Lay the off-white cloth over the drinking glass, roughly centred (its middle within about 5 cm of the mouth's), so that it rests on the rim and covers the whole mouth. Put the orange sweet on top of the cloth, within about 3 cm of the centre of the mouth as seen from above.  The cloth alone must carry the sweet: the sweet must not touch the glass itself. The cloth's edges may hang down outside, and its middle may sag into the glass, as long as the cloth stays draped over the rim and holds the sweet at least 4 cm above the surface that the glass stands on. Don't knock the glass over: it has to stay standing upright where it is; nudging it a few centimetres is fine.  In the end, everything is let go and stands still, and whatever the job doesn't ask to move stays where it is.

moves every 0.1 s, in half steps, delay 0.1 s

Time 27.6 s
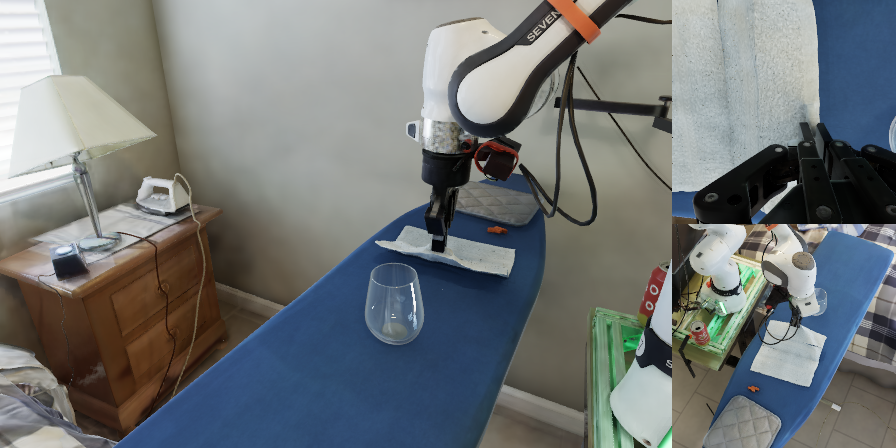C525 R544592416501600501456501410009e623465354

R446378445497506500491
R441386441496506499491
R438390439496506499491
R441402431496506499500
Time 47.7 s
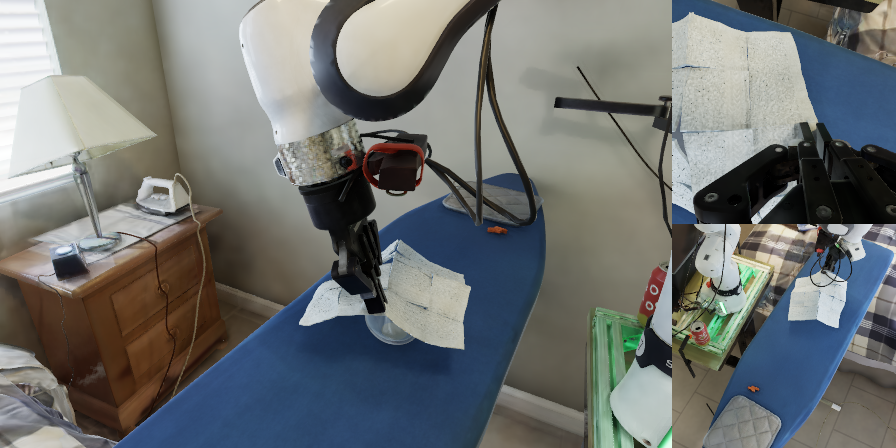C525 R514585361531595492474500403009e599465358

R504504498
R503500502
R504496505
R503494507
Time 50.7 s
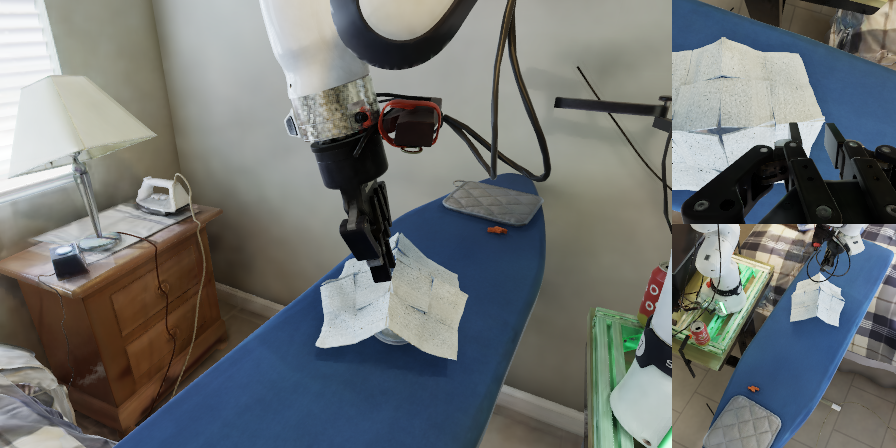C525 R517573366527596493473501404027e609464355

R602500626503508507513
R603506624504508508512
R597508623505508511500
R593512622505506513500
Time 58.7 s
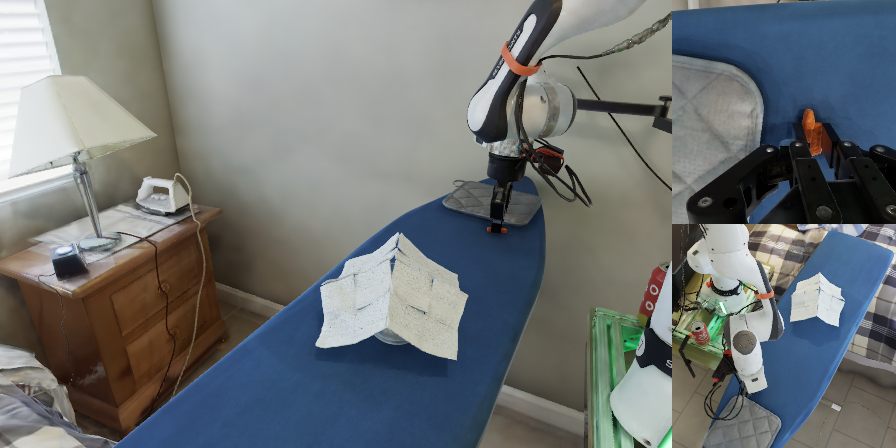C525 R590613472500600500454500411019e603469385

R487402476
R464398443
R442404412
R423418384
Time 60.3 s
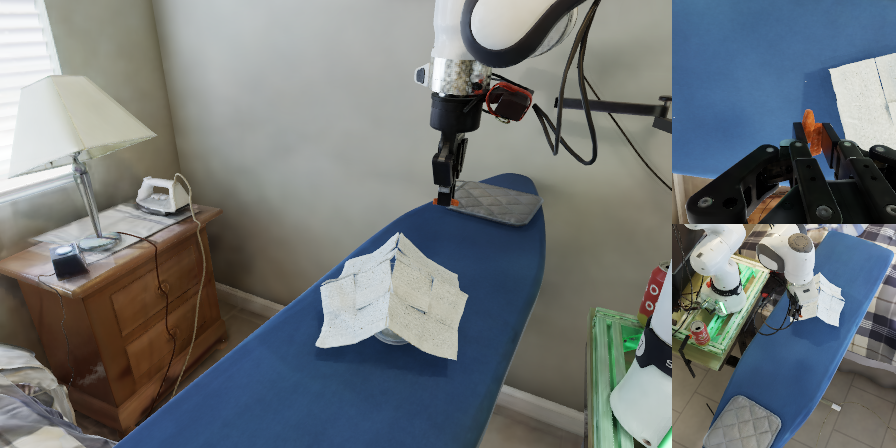C525 R546574420499600502456501410019e634467347

R414492373495504497490
R422496386495504497490
R427498402495504497490
R432500415495504497490
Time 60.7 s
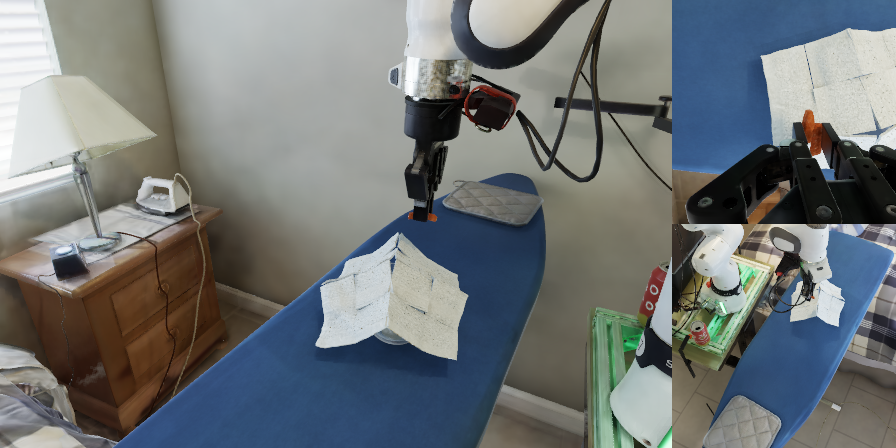C525 R532572400498600503456502410019e634467346

R435502425493504495490
R444520441493504495490
R454538455493504495490
R467552474495504497490
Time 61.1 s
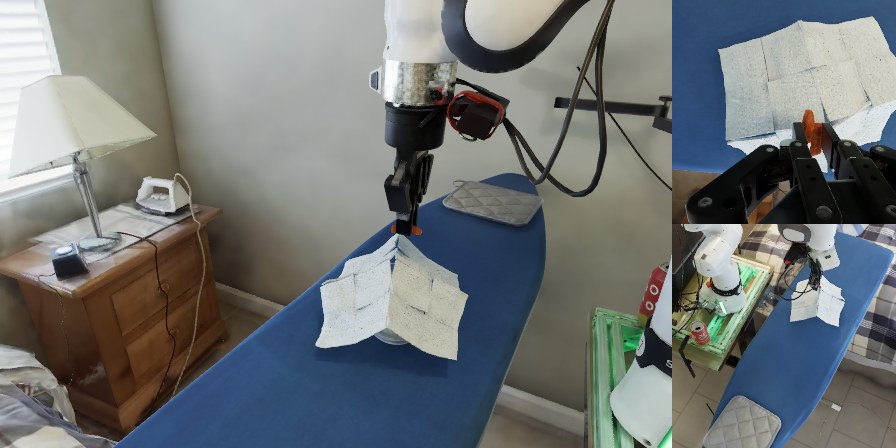C525 R525573389498600502455501410019e632467347

R476558485495504497490
R483556490495504497490
R489550492497504498490
R490544490
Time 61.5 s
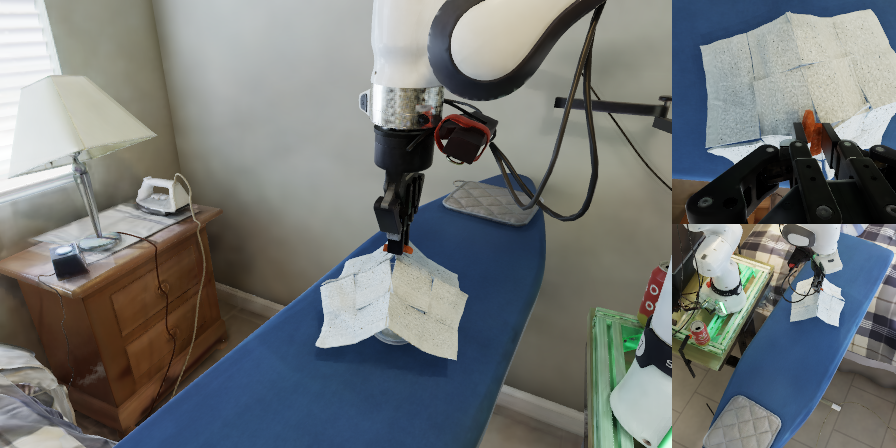C525 R523579388499600502455501411019e626465349

R491540491
R493530493
R493520493
R495514494
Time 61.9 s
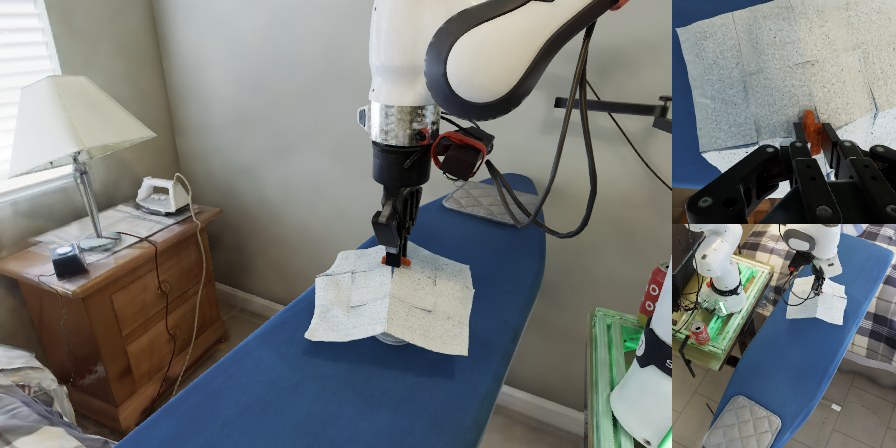C525 R522583387499600501455501411019e623465351

R495510494
R495510494
R495510494
R495510494
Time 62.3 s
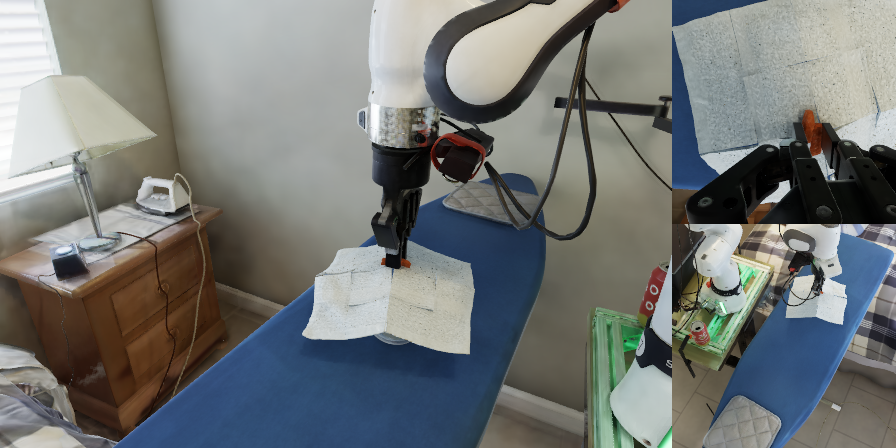C525 R522584387500600501455501411019e623465351

R495508494
R496504495
R497500498
R497498498
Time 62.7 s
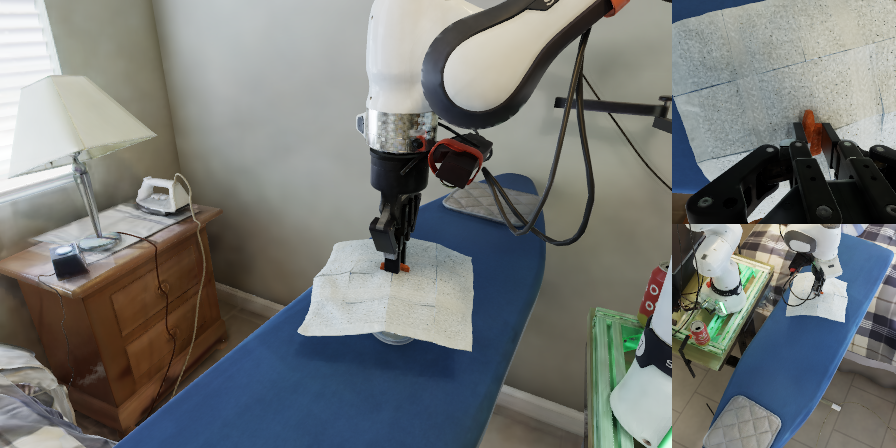C525 R522586387500600501454501411019e622465352

R497496500
R497496500
R497496500
R497496500
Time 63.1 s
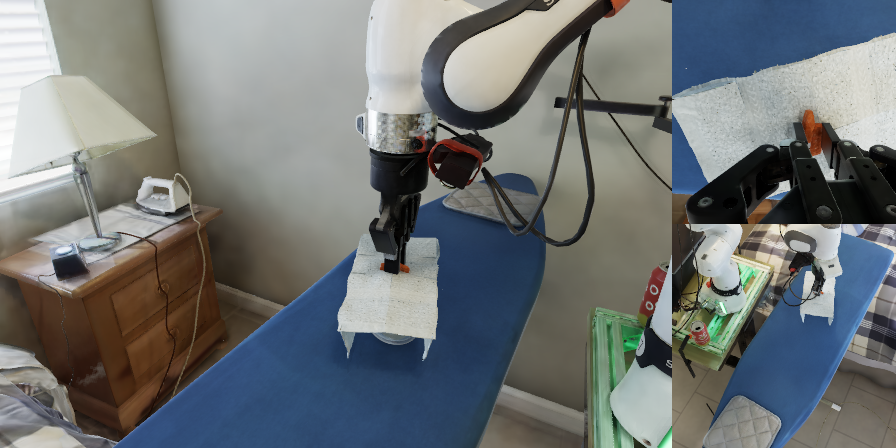C525 R522586387500600501454501411019e622465352

hold
hold
hold
hold
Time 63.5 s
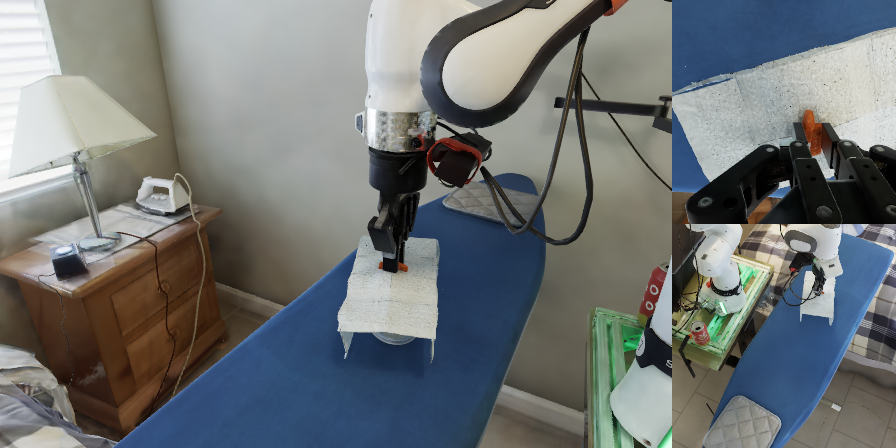C525 R521585387500600501454501411019e622465352

hold
hold
hold
hold
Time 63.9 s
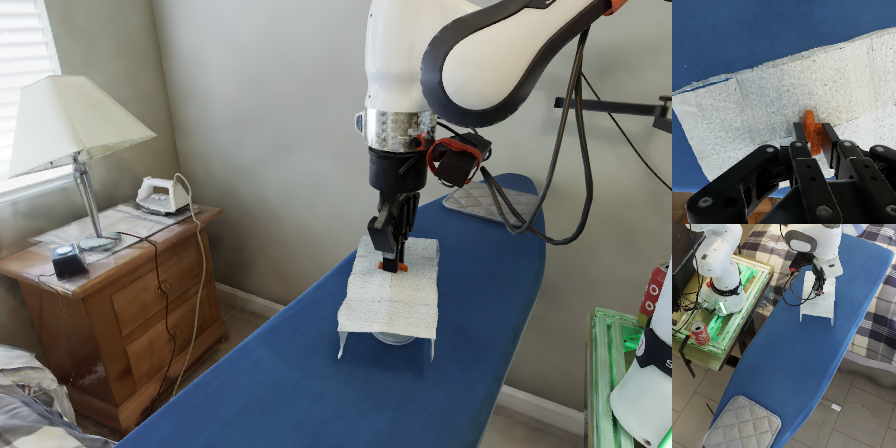C525 R521585387500600501454501411019e622465352

hold
hold
hold
hold
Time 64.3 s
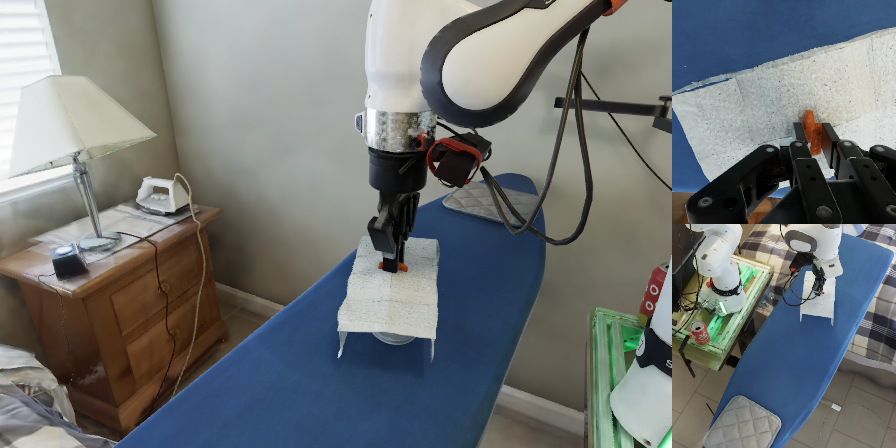C525 R521585387500600501454501411019e621465352

R503500500498500499514
R503500500498500499511
R502500501498500499511
hold
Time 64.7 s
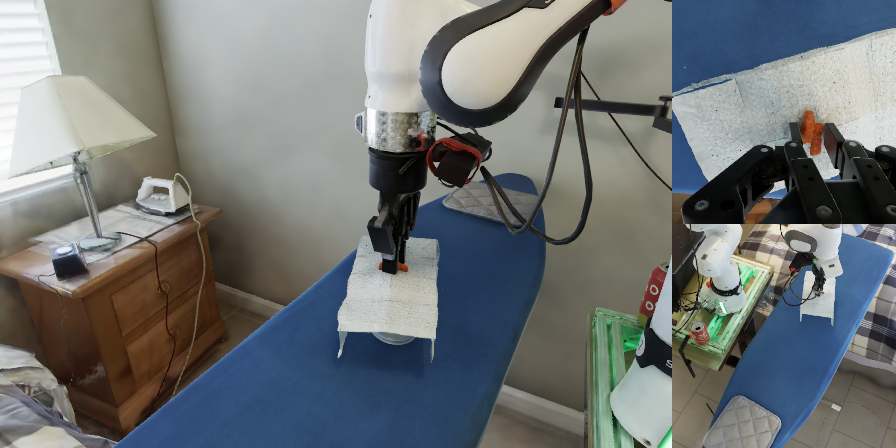C525 R521585386500600500454500411028e621465352

hold
hold
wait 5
R500476500
R501452498
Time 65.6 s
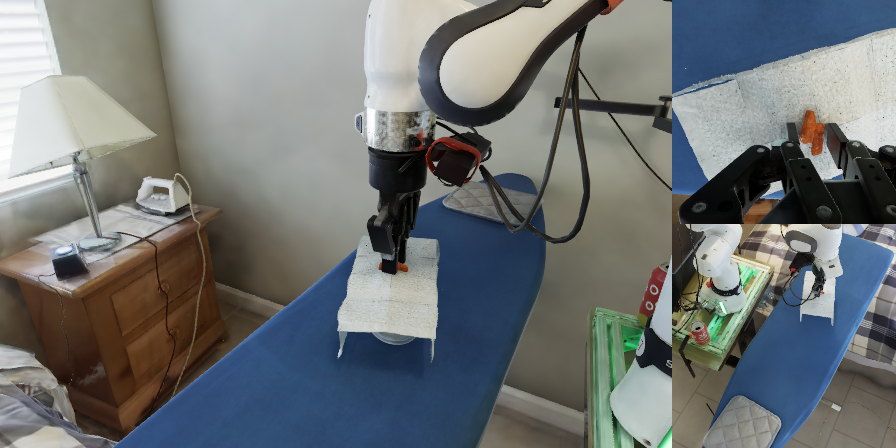C525 R521585387500600500453500412030e621464352

R500420500502500501517
R501394498500500503517
R504386498502500504527
R505390496502500504518
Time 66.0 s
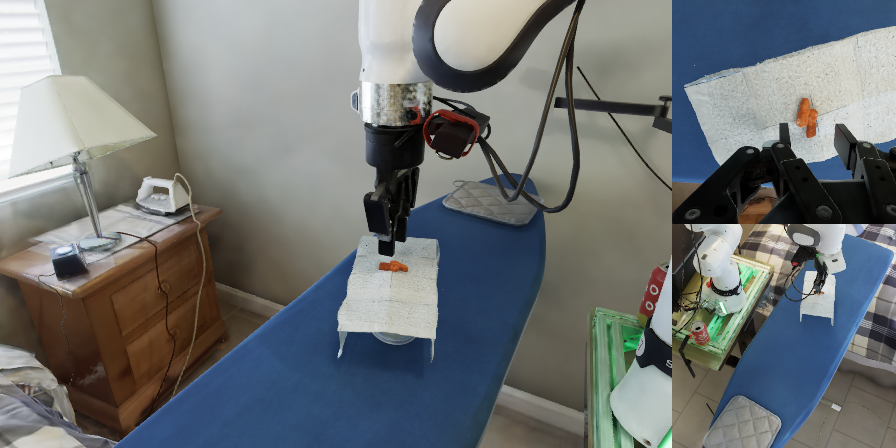C525 R521575387502600499453500412045e624465351

R508426496502498504512
R508460496502498501507
R507486497
R506498499
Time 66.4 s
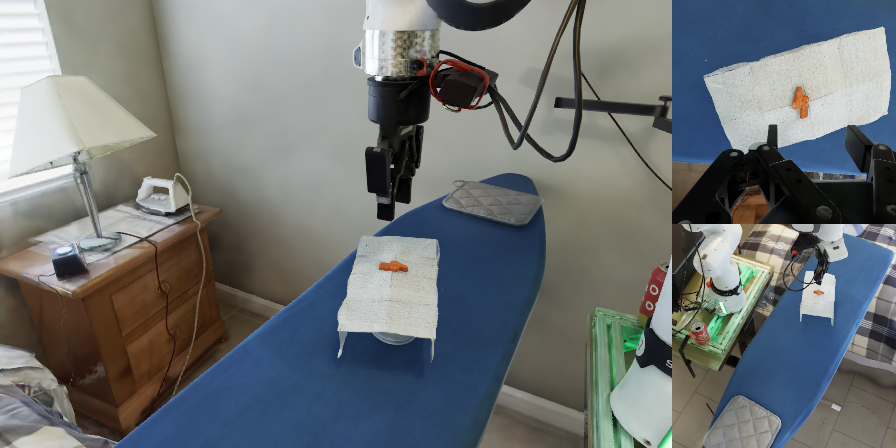C525 R521564387500600500454500411060e630466348

hold
hold
hold
hold
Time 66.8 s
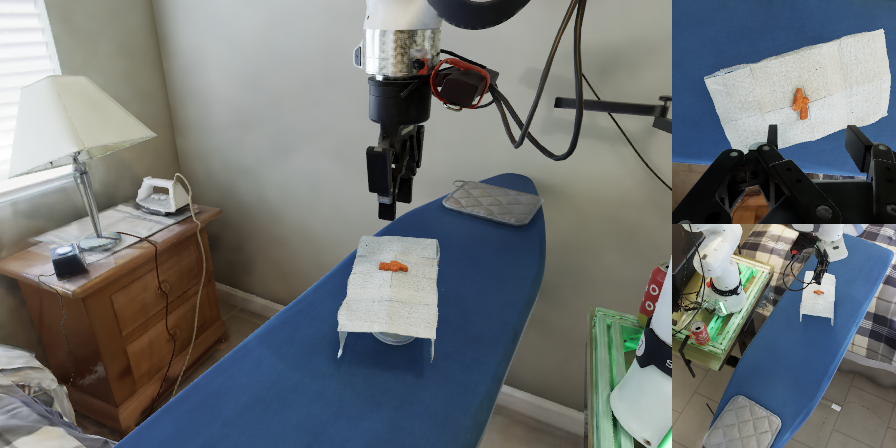C525 R521564386501600500454500411060e630466348

hold
hold
hold
hold
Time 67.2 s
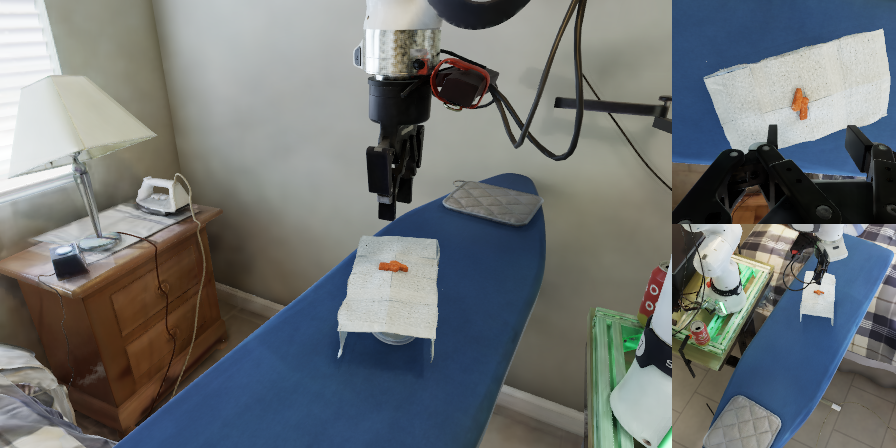C525 R521564386501600500454500411060e630466348

hold
hold
hold
hold
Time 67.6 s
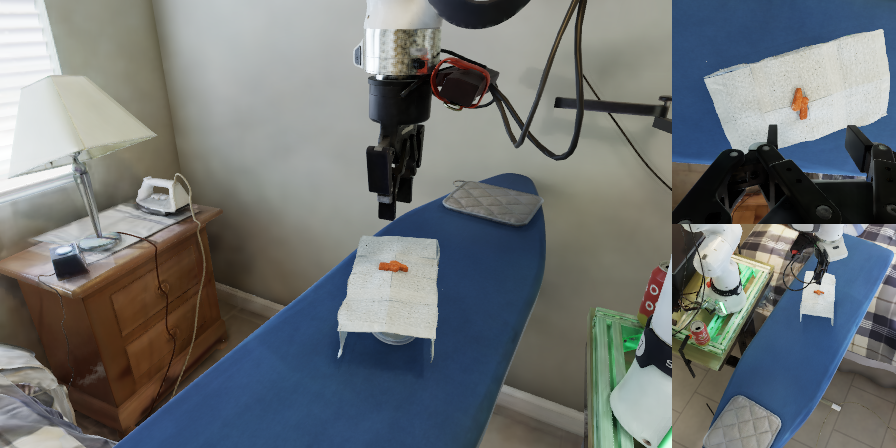C525 R521564386500600500454500411060e630466348

done
